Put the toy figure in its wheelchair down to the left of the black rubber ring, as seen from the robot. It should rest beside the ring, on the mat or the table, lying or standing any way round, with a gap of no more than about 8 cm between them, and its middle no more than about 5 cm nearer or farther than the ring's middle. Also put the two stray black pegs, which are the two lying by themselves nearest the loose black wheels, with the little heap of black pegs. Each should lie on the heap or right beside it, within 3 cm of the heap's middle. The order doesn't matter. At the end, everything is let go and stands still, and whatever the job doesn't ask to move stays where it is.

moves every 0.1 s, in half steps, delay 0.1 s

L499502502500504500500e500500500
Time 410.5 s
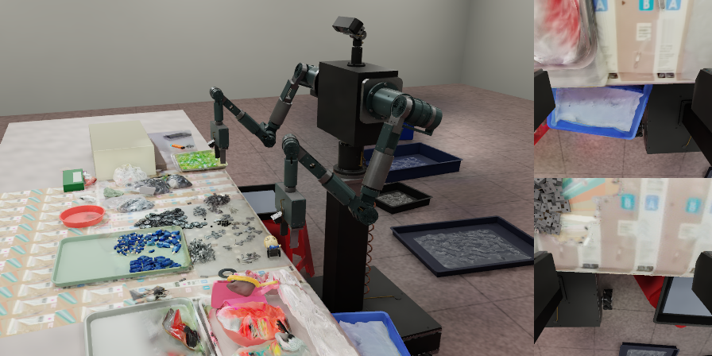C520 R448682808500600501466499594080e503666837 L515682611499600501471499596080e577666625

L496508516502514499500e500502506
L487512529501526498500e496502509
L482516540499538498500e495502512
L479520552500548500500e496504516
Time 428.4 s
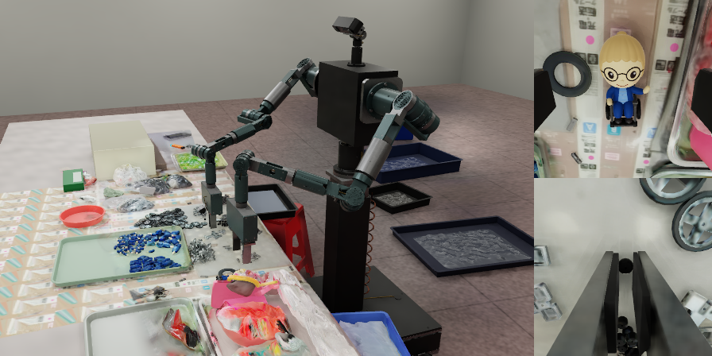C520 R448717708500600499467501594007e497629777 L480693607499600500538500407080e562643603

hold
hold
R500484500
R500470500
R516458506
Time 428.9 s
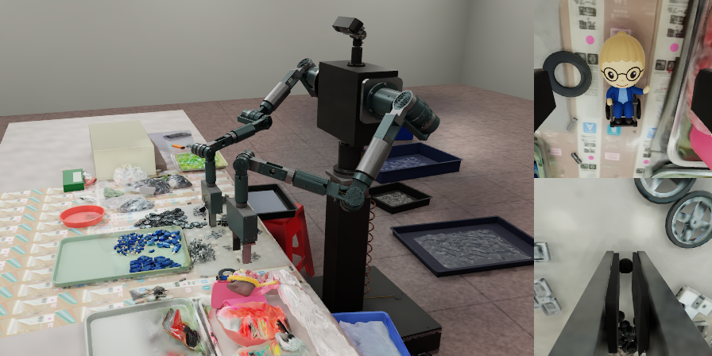C520 R447714709500600500466500594007e497631779 L480693607499600500538500407080e562643603

R533446514
R519468509e497530528
R502494499e489502513
hold
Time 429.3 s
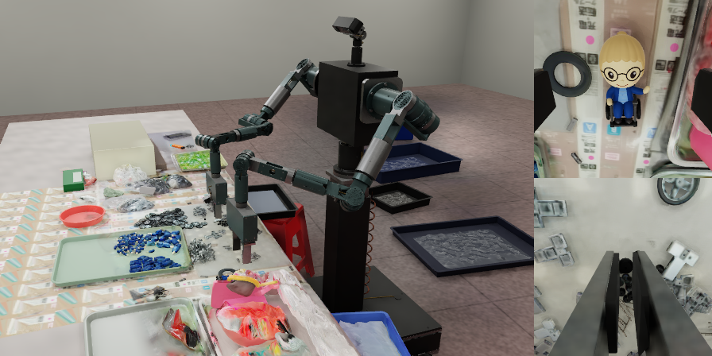C520 R452707711501600500466500594007e498637783 L480693607499600500538500407080e562643603

hold
hold
hold
R502500499500504500500e502502499
R508504500500512500500e506508500
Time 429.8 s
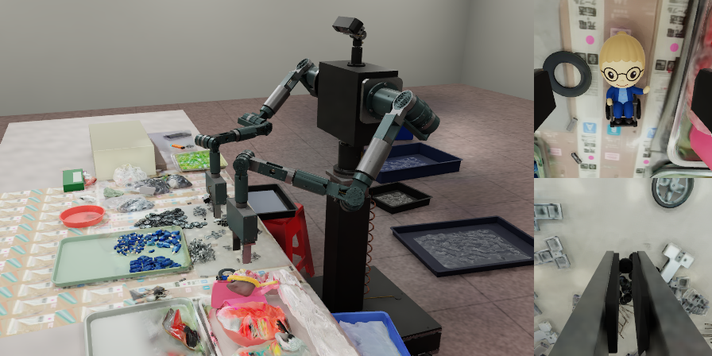C520 R452707711500600500468500595007e498638784 L480693607499600500538500407080e562643603

R516506500500522500500e513516503
R525508499500530500500e518522503
R531510500500536500500e522526504
R532510501500542500500e526528503
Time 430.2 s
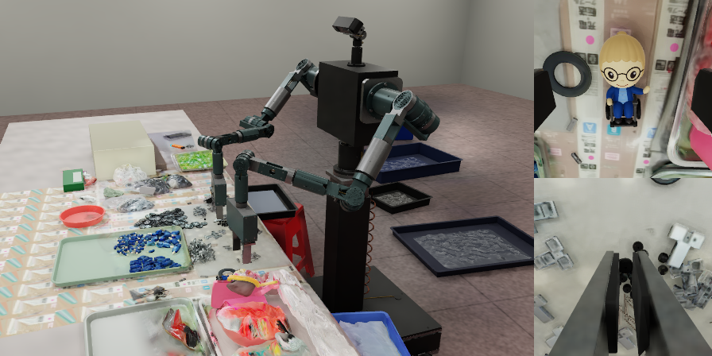C520 R456709711500600500489500599007e501641784 L480693607499600500538500407080e562643603

R534510501500544500500e530530502
R534510503500542500500e530528502
R532506501500540500500e526526505
R526506503500536500500e524522504
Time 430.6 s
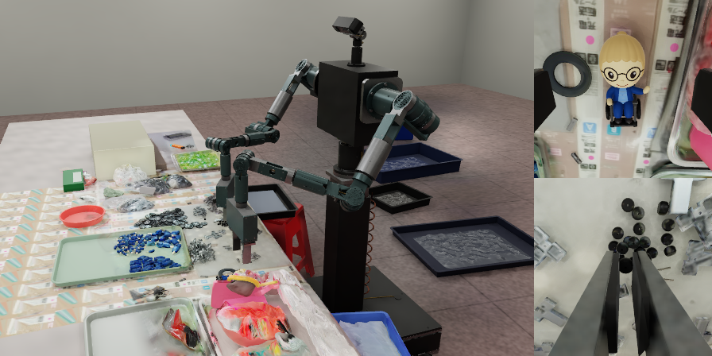C520 R463711712499600500525500597007e506647785 L480693607499600500538500407080e562643603

R519504503498526501500e518518503
R513502501500514500500e511510503
R504502501e504502499
hold
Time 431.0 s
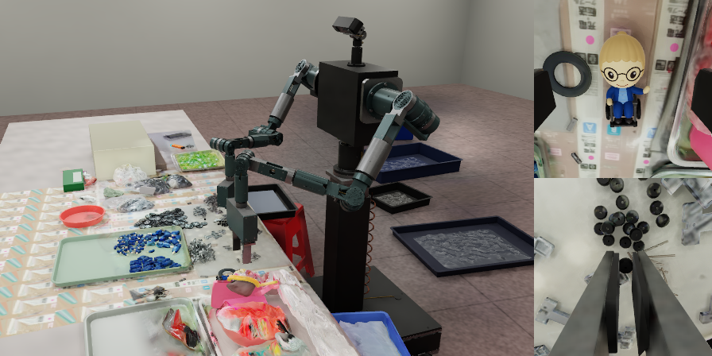C520 R465711712499600500534500594007e509649785 L480693607499600500538500407080e562643603

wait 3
R501510496
R504520491
R503516495
R502510499e481496514
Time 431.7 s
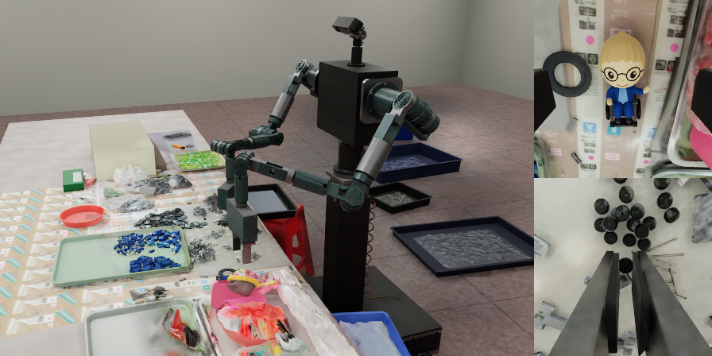C520 R466714711499600500534500594007e508649785 L480693607499600500538500407080e562643603

R500508500e476496517
R497506503
R499504502500502500507
R500502500500502500507
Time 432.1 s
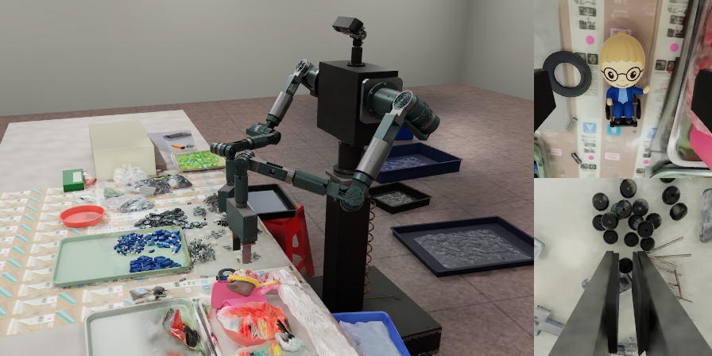C520 R466715711500600500535500594010e506648786 L480693607499600500538500407080e562643603

hold
hold
hold
hold
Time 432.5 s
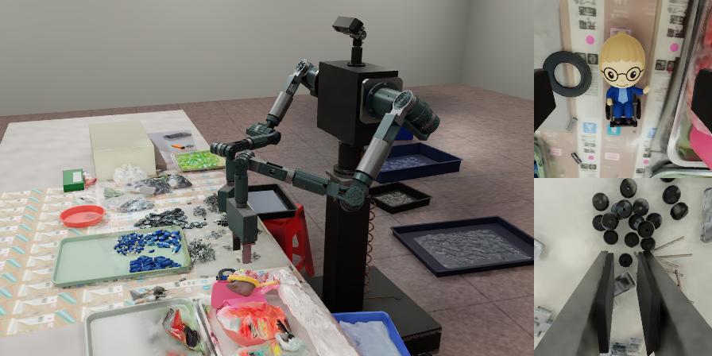C520 R466715711500600500535500594013e506648786 L480693607499600500538500407080e562643603

R500484500
R500468500
R476444511498500501515e465484514
R454426521498500501515e448472521
R442420529
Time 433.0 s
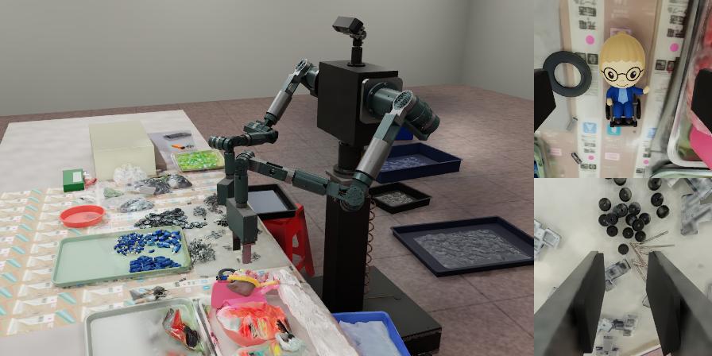C520 R462704713500600500535500594028e501645788 L480693607499600500538500407080e562643603

R442420529
R468456513
R492490500
R500500500
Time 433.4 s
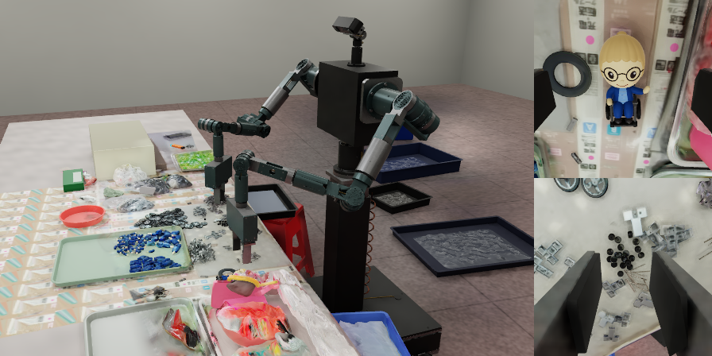C520 R454694717499600499536501593028e495641790 L480693607499600500538500407080e562643603

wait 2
R488510503500508500500e499498498
R460536513500532500500e499500498
R435564527499554498500e499500498
R431578536499562498500e500502500
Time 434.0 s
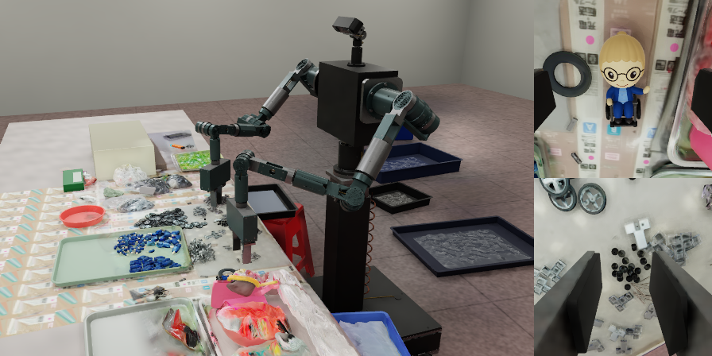C520 R447701719499600499555501583028e495641789 L480693607499600500538500407080e562643603

R444576539502556499500e500502500
R470552527501536498500e500502500
R493520510499514498500e501502502
hold
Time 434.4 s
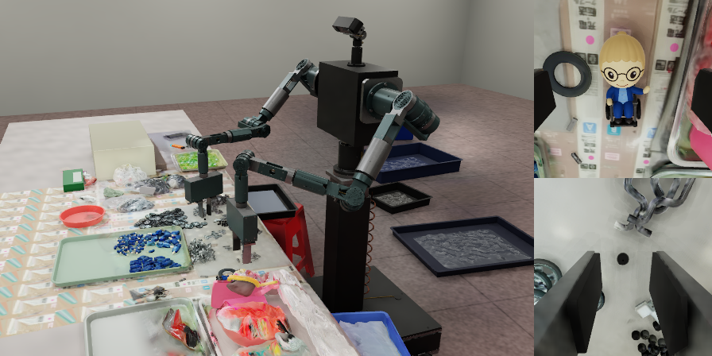C520 R438713726500600500577500564028e495641789 L480693607499600500538500407080e562643603

hold
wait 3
R500504500
R499504498
R501504498
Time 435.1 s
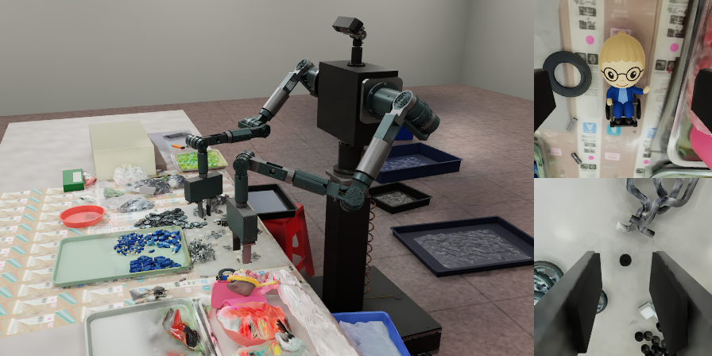C520 R438713725500600500577500564028e495641789 L480693607499600500538500407080e562643603

R502504499
R500504500e490496509
R500504500e488494510
R500504500
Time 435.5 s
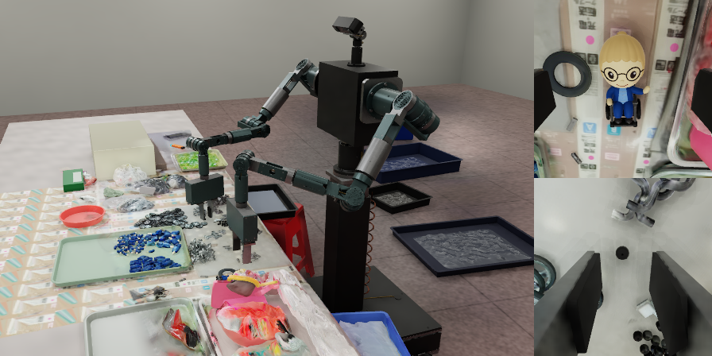C520 R439714725500600500577500564028e495641790 L480693607499600500538500407080e562643603

R500504500
R500504500
R500504500
R500504500
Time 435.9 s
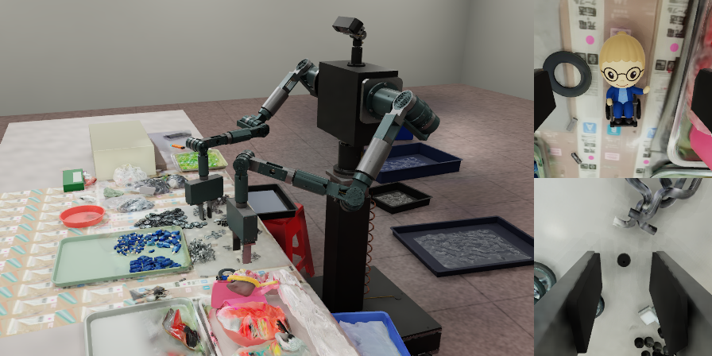C520 R439715725500600500577500564028e494641790 L480693607499600500538500407080e562643603

R500504500e490496509
R500506500e490494509
R500504500
R501504502
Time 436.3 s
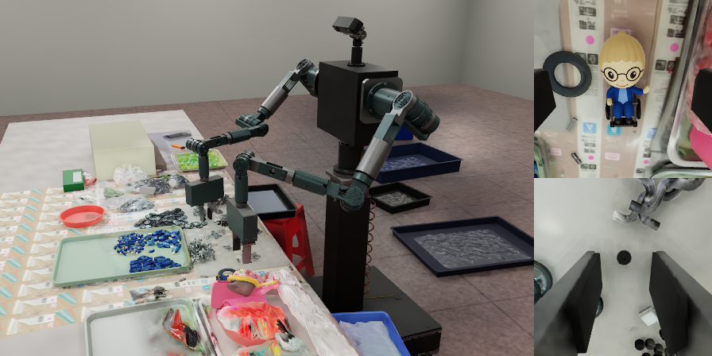C520 R439716724500600500577500564028e493640791 L480693607499600500538500407080e562643603

R501504502
R500504500
R500506500
R500504500
R500504500
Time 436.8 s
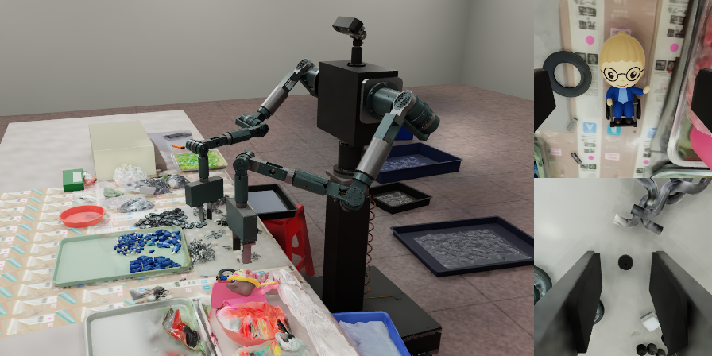C520 R439717724500600499577500564028e493640791 L480693607499600500538500407080e562643603

R500504500e491494507
R500500500
R500500500
hold
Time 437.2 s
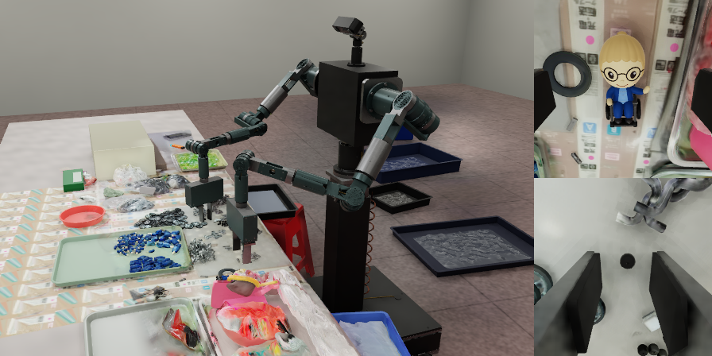C520 R439717724500600499577501564028e492639792 L480693607499600500538500407080e562643603

hold
R500500500500500500486
R500498500500500500486
R500498500500500500487
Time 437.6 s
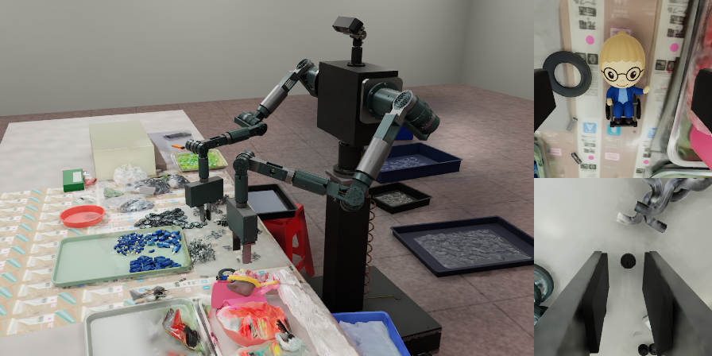C520 R439717724500600499577501564012e492639792 L480693607499600500538500407080e562643603

R500500500500500500490
hold
hold
hold
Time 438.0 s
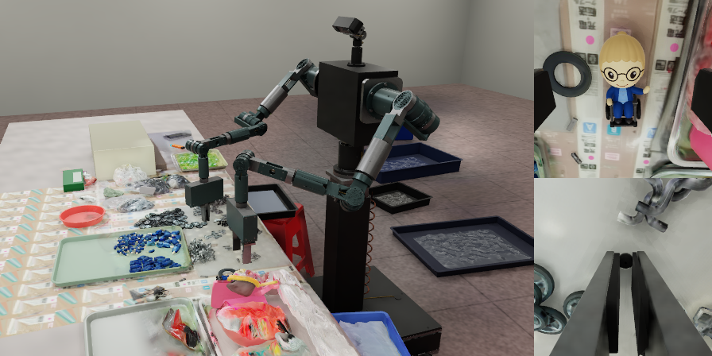C520 R439717724500600499577501564006e492639792 L480693607499600500538500407080e562643603

hold
R500486500500500500506
R500470500
R517456495
R534446488
R518466491
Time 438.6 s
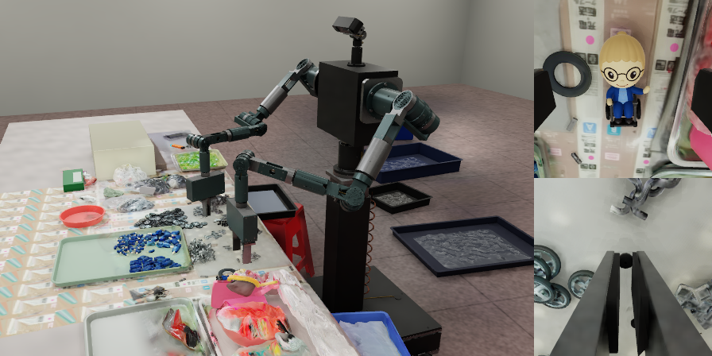C520 R443708724500600500577500564006e492640793 L480693607499600500538500407080e562643603

R504494499
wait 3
R502500499500498500500e500502500
R504502499500492500500e502502501
R506502498500484500500e502504501
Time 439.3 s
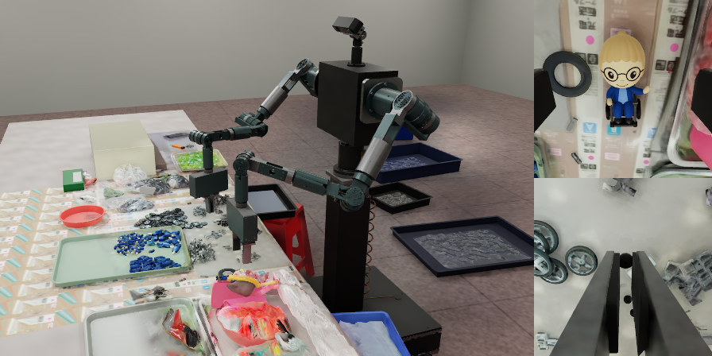C520 R444707723500600499576500566006e493641793 L480693607499600500538500407080e562643603

R510502497500476500500e504506501
R512502497500470500500e505508503
R514504498500464500500e505508503
R516504498500460500500e507510502
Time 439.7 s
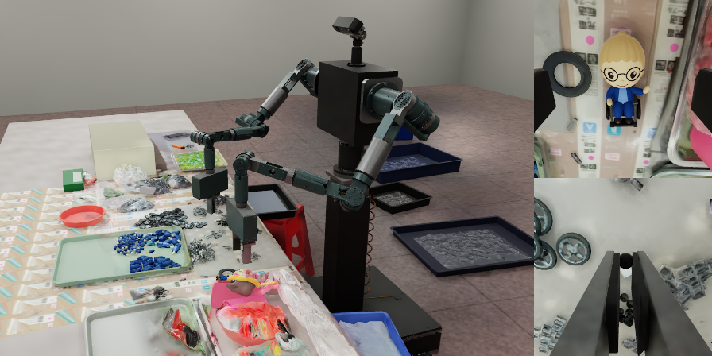C520 R446708722500600499559501581006e494643793 L480693607499600500538500407080e562643603

R518504497500456500500e509510502
R519504495500452500500e509510502
R522506496500448500500e509510502
R524506495500446500500e509512504
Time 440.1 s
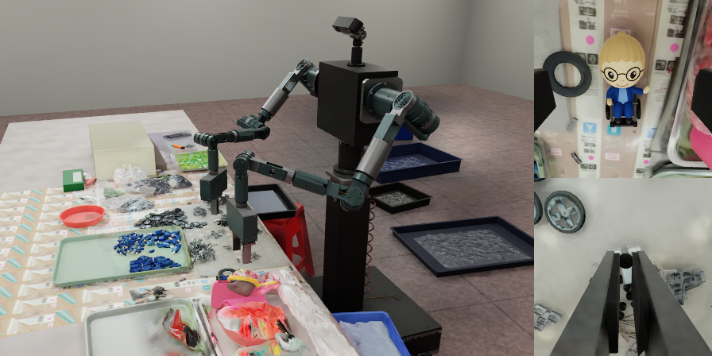C520 R450709722500600500525500597006e495645794 L480693607499600500538500407080e562643603

R524504495500444500500e509510502
R524504495500444500500e509512502
R524504495500446500500e511512501
R524504495500446500500e511510501
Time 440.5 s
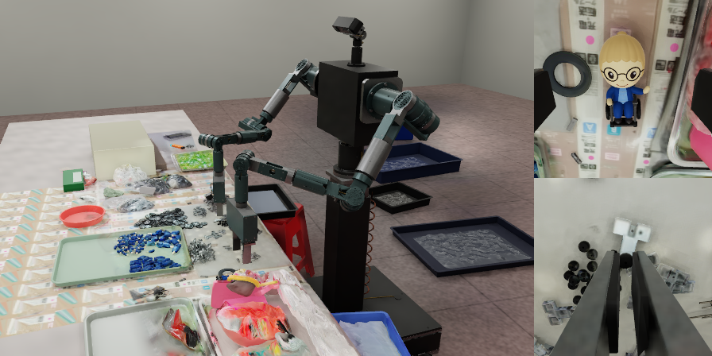C520 R455710721500600500482500598006e497647794 L480693607499600500538500407080e562643603

R524504495500448500500e509510504
R522504496500450500500e509510504
R522502496500454500500e509510502
R520502497500458500500e509508504
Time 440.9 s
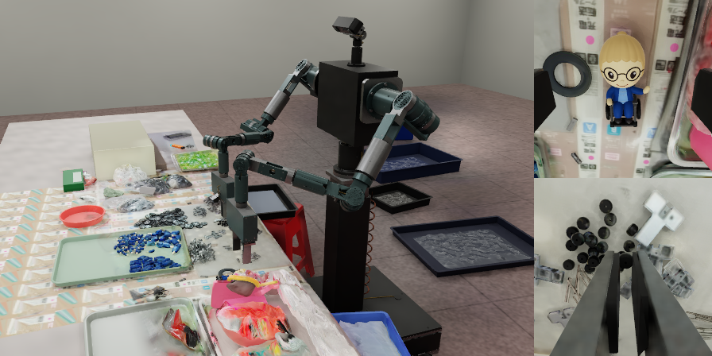C520 R460710720500600500446500584006e499649795 L480693607499600500538500407080e562643603

R518502497500462500500e507508502
R516502498500468500500e507508502
R512502499500476500500e505506503
R508502500500482500500e503504503
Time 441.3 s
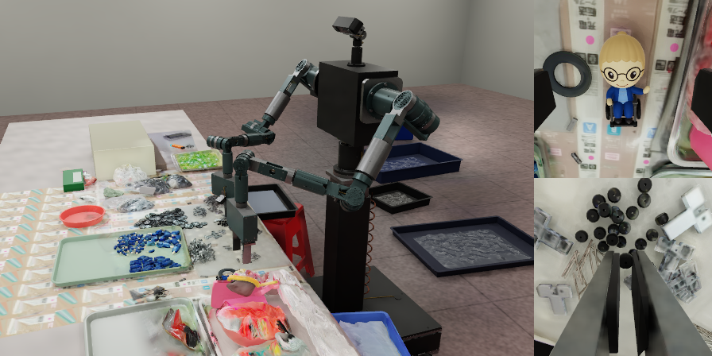C520 R463711719500600500427500569006e501650795 L480693607499600500538500407080e562643603

R506500498500490500500e502502501
Re502502501
hold
hold
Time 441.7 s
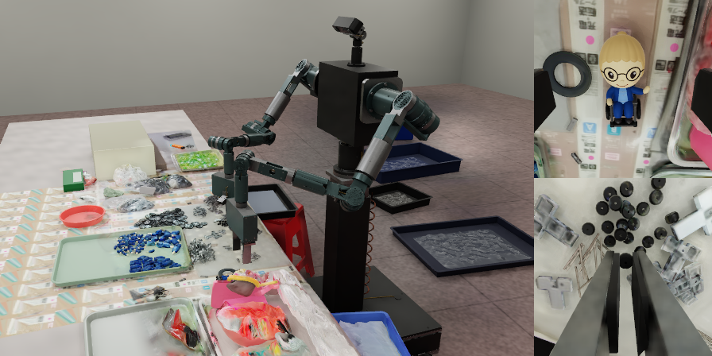C520 R464711719500600500424500566006e501651795 L480693607499600500538500407080e562643603

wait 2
R500510500
R501520502
R501518502
R500512500
R500508500
